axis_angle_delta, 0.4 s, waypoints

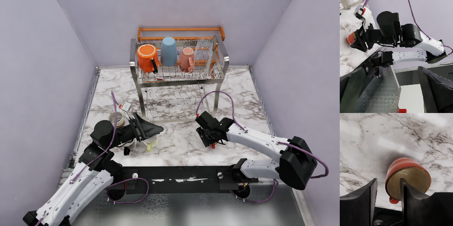R 170 -169 50, 30 2 -95, 44 -89 13, 35. L 137 87 286, 46 -88 -5, -27 -20 94, 87. Camera -113 42 855, 49 -1 -87, -1 -100 0

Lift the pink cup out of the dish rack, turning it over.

right position: 1.0 0.5 13.8; rotation: 0.34 -0.94 -0.02 7.7; gripper: 3.5
left gripper: 8.8
